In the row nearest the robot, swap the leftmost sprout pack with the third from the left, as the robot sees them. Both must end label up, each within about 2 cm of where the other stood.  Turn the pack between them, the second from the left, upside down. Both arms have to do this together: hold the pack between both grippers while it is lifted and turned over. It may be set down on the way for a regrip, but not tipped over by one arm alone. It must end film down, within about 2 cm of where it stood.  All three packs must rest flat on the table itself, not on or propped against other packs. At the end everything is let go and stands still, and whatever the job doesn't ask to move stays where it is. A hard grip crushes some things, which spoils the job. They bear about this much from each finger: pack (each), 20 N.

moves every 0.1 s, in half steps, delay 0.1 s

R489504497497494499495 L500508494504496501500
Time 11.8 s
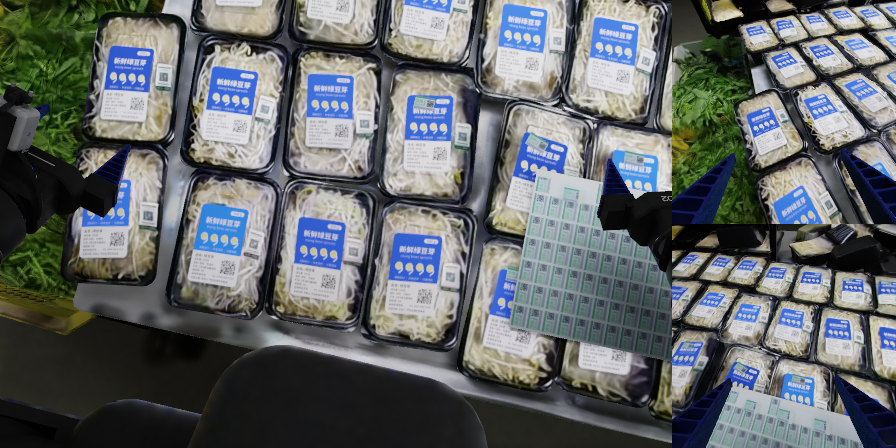C580 R588727308495558581600501505104e592699190 L430726319538557573589498454103e389701206

R477506493497490497495 L501514489510494499500
R472508492496488495500 L503520482510494497500
R470510491494486495500 L499520484510492499500
R470510491494488495500 L501520485510492499500
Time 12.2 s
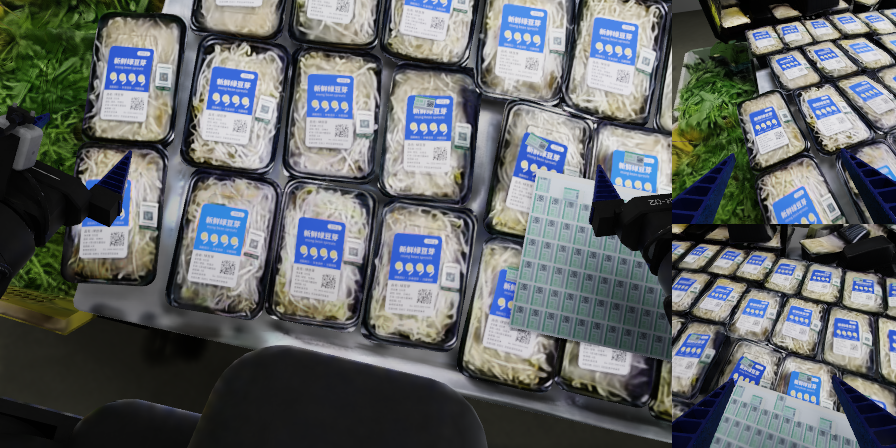C580 R583728307490561579599499513099e593698190 L430729316534551579591502459103e394702199

R473506494497488497500 L503518484510494499500
R473506494497488497500 L501520483510494499500
R472508492497488497500 L498522482510492499500
R470508491494486495500 L498524482510490497500
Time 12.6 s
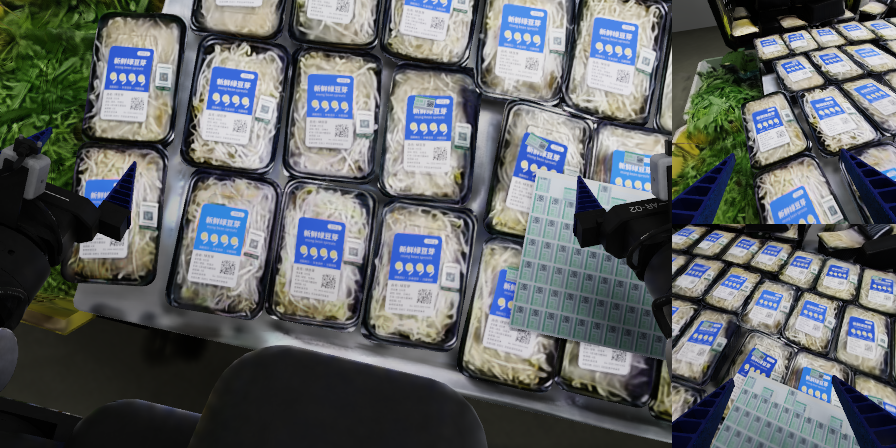C580 R578730305485563577598497521099e594697190 L430733313531544584593505464103e402702190

R470508491494486495500 L500522481510492497500
R470506493496488495500 L500522479508492499500e511476467
R472508492497488497500 L498522482508492499500e502476474
R477506495497488497492 L501520477506494498500
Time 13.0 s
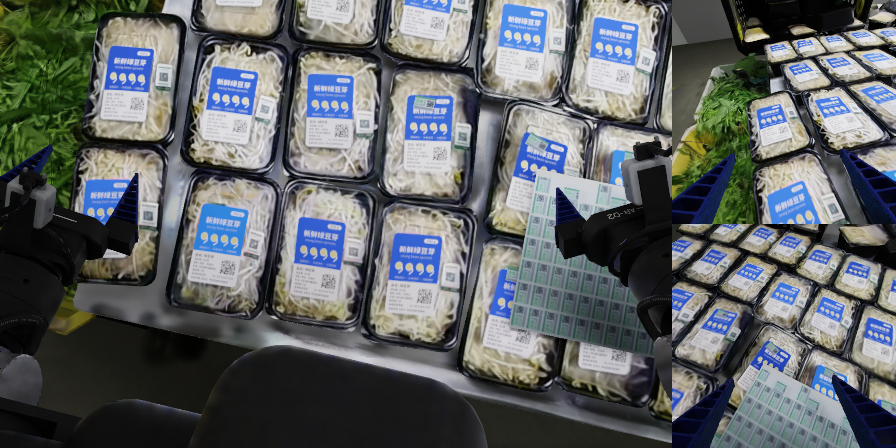C580 R572731303481566573595495530099e595696191 L430736310526537589595506470103e407699182

R477506495497490497492 L500518473504494499500
R477506495497490497495 L499516471504492499500
R477506493497490497500 L497516471506492498500
R477506493497490497500 L497516471506494498500e498474482
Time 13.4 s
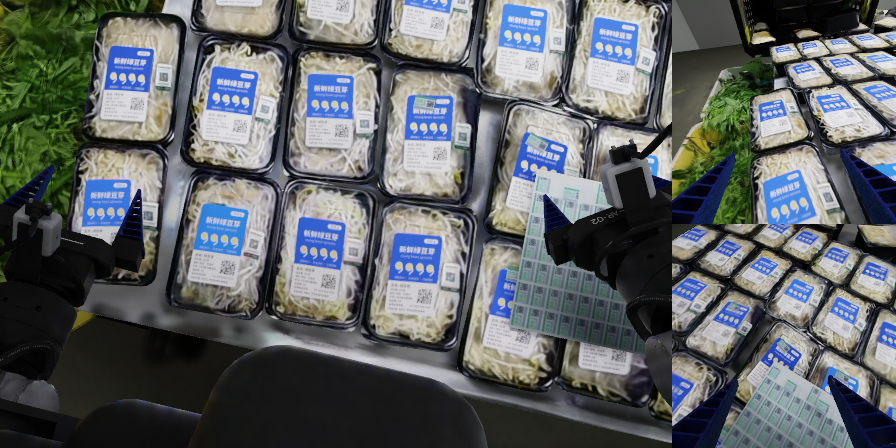C580 R568733302477568570593494536091e596695193 L429738305521532592597507475103e409694177

R477506493495490497500 L499518471504494499500
R477506493495490497500 L499518471504492499500
R482504495497492497500 L499514477503494497500
R482504495497492497500 L498512475501496497500
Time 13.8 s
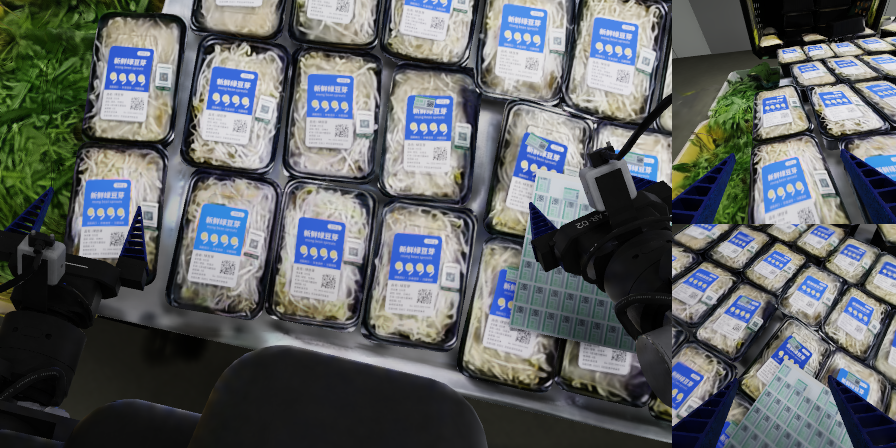C580 R564734301474570566590493542091e597695195 L429741300517529594598506480103e409690174

R480504496499490496500 L500510473502496499500
R477506495497490497500 L499510469502494499500
R477506493497490497500 L499510469501494497500
R477504493497490497500 L499510469499494498500
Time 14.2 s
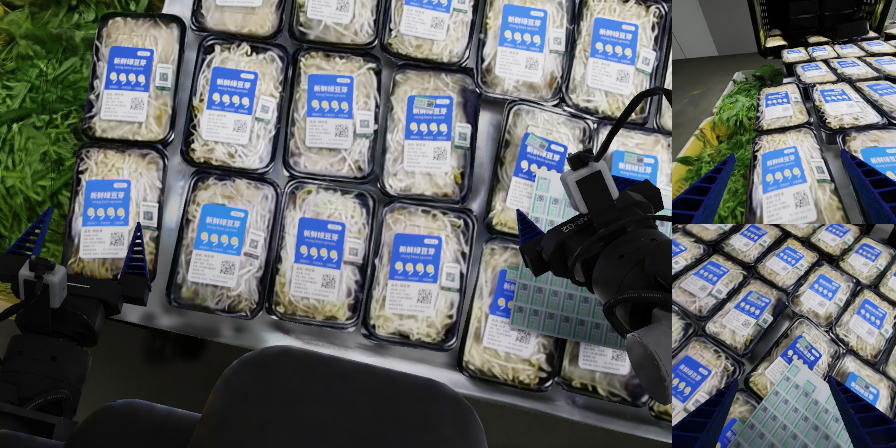C580 R560735300472572563587492548091e597694196 L428742295514526595599505484103e409686172

R477506493497490497500 L499510469500496500500
R479506494497490497500 L497510470502494499500
R481506493497490497500 L500510473
R479504494497490497491 L500510473499496498500
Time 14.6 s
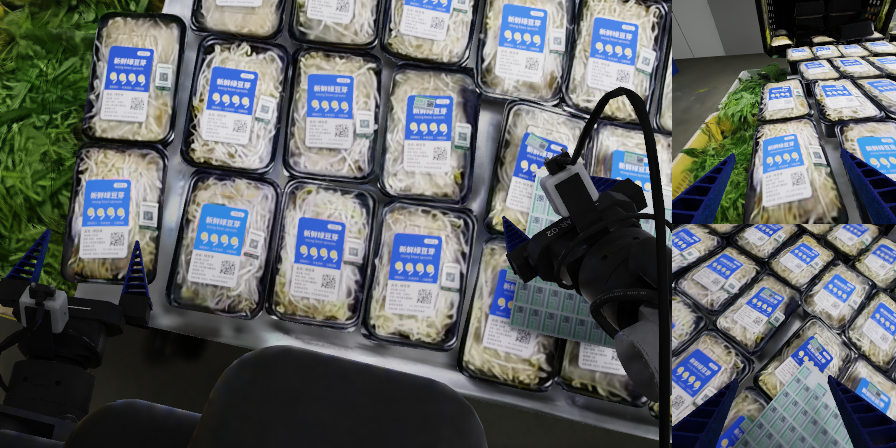C580 R556736299469574560584491554091e598694199 L428744289511525596599505488103e409683170

R479506494497490497491 L497508471501496497500
R477506493497490497495 L499510469501494497500
R479506492497490497500 L499510469
R477504493497490497500 L499510469499494498500
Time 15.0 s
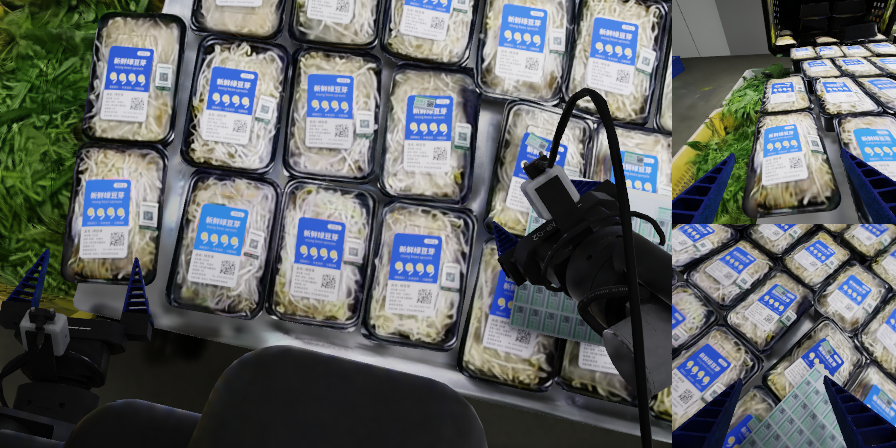C580 R552737297467576556580491560083e598694201 L427745283507524597600503491103e409680169

R477506493497490497500 L499510469
R477506493497490497500 L499508469499494498500
R481506493497492497500 L498508473
R477504495497490497500 L498514475501496497500
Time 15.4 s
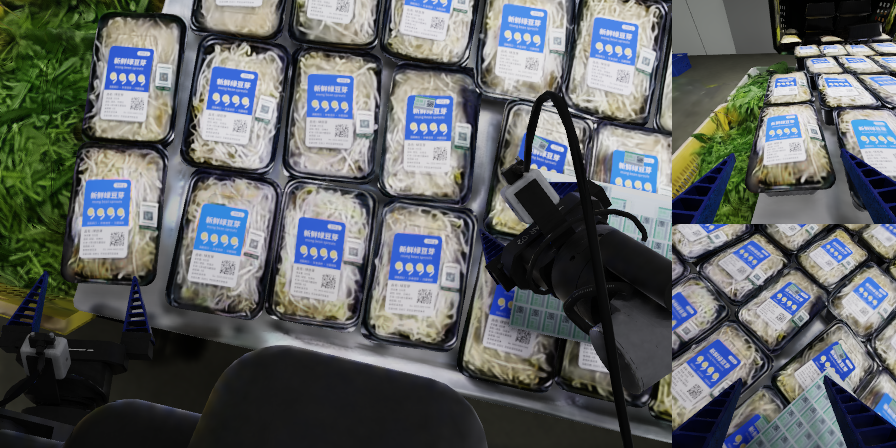C580 R548739296465578552576491564083e598694204 L426746278504524597600503495103e409678168

R475506495497488497500 L498518475
R475506493497488499500 L501522477500498500500
R477508493495490497500 L499520477500498500500
R477508493495490497500 L499518477499496498500
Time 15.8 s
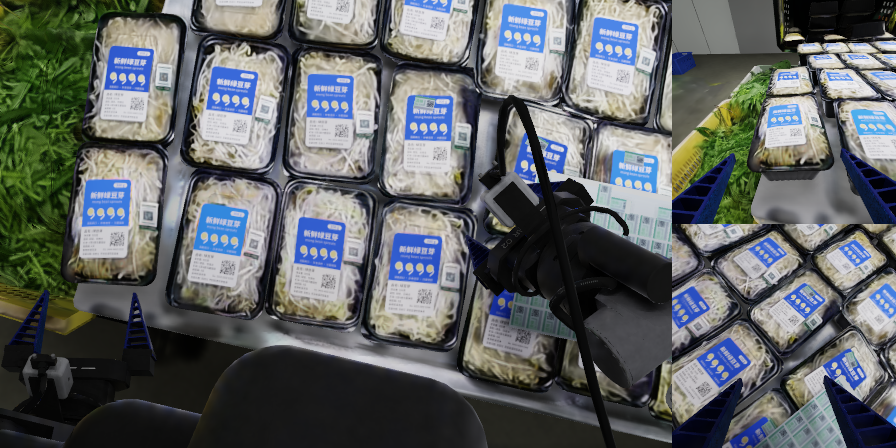C580 R543740295463580547570491570083e597695208 L426750273502523597600502497103e410678168

R475506493497490497500 L501520477
R475506493497490497500 L501520477501496497500e494508506
R475506493497488497492 L500524487499498498500
R475506493497488497492 L503530497
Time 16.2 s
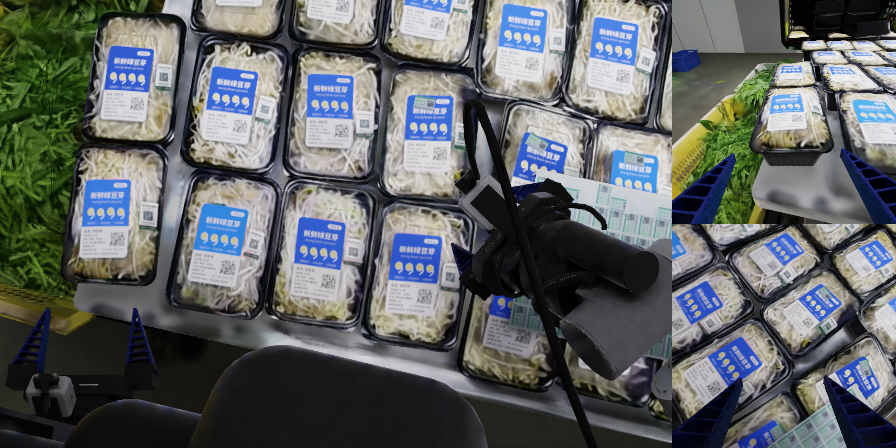C580 R539741293462582543565491576079e596695212 L425754269500523597600501500103e409680168

R474508491495490497495 L501530502498504501500
R475508493495490497500 L501530502
R475508493497488497500 L501530502
R474508491497488497500 L501530502500502500500
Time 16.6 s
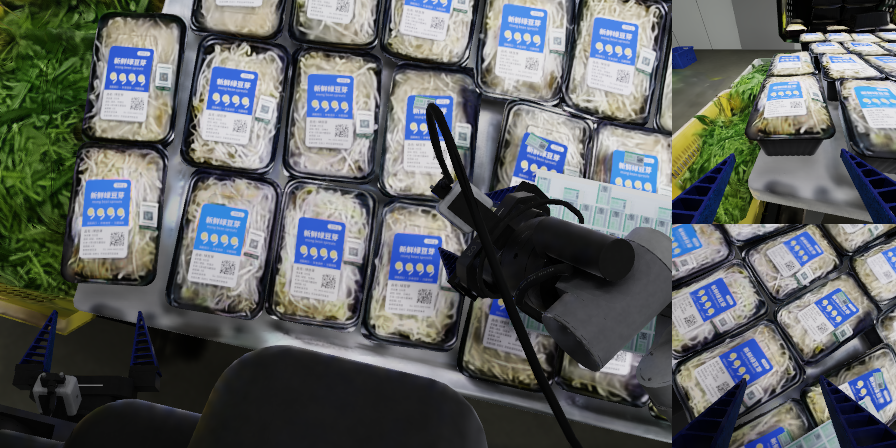C580 R534742292461584537559492581074e595696216 L425760269501524597600501498103e408684171

R479506492497490497500 L503524501
R479506494497490497500 L503524501500504500500
R477506495497490497500 L503526503
R475508493495490497500 L501530504498504501500
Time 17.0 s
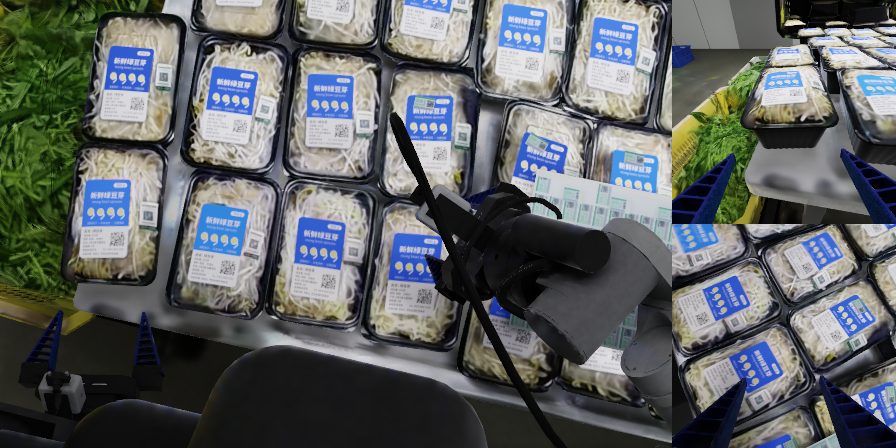C580 R529744290460586532553492585074e593696220 L425765270503524597600501497103e408688173

R475508493495488497500 L502530506
R475506493497488497500 L502530506498504501500
R475506493496490495500 L502528506
R479506494497490497500 L501524504498504501500
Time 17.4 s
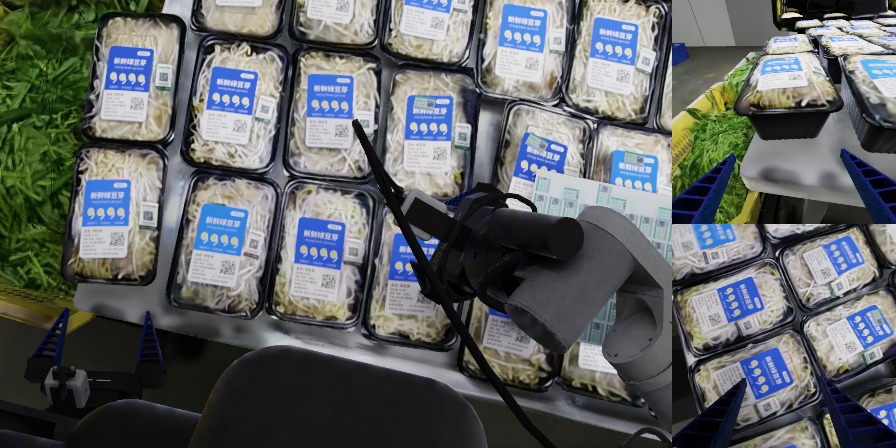C580 R525745289460588527546494589074e591697224 L425771271505526597600501495103e407691176

R477506493497490497491 L503514501
R474508491495488497491 L502504499
R470508493495488497495
R475508493496488495500
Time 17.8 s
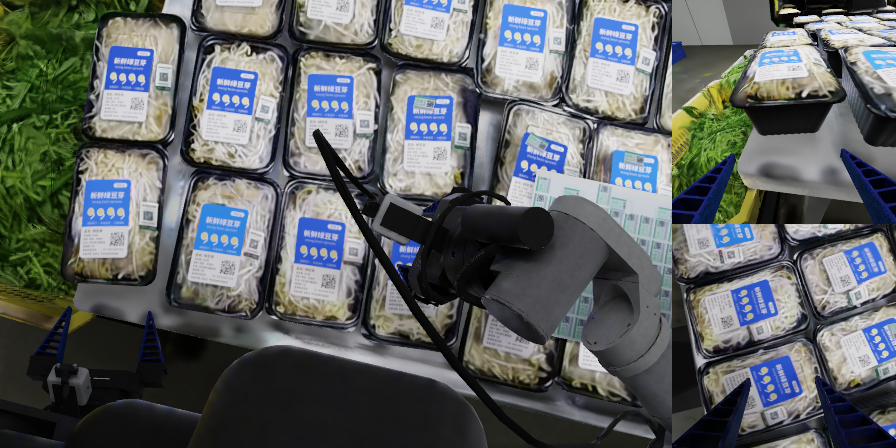C580 R520746287460589521539496592066e588698229 L425773271506526596600501494103e407693177

R477508493496488495500
R479506494497490497500
R484506495497492499500
R484506495497492499500e498490520
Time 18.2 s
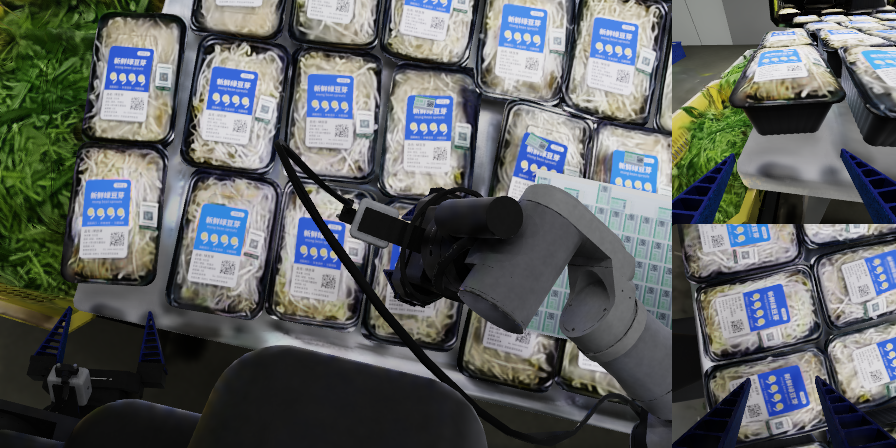C580 R516748286461590517532496595066e586698234 L425773271506526596600501493103e406693178

R484506495497494497500e498486521 Le492502507
R488504495499494496500 Le492502507
R488504495497494499500
R488504495497494499500
